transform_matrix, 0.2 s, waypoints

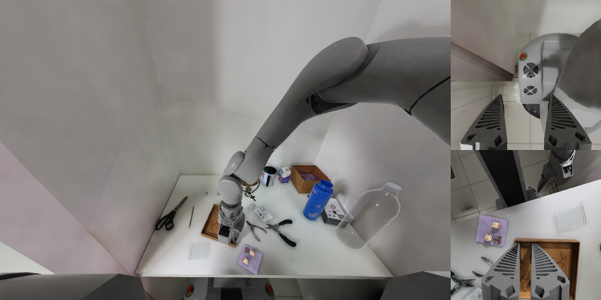R 181 3 18, 0 0 -100, 29 96 0, 28. L -53 224 -292, 18 0 -98, 0 -100 0, 119. Base. Camera -114 23 631, 87 0 -50, 0 -100 0
right matrix: -0.956 0.292 -0.005 0.181 0.292 0.956 -0.004 0.003 0.004 -0.005 -1.000 0.018; gripper: 0.028
left matrix: 0.984 0.003 0.179 -0.053 0.002 -1.000 0.002 0.224 0.179 -0.002 -0.984 -0.292; gripper: 0.119
base: 0.000 0.000 0.000

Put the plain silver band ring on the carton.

right matrix: -0.956 0.293 -0.003 0.181 0.293 0.956 -0.003 0.003 0.002 -0.004 -1.000 0.018; gripper: 0.029
left matrix: 0.984 0.002 0.178 -0.053 0.002 -1.000 0.002 0.224 0.178 -0.002 -0.984 -0.292
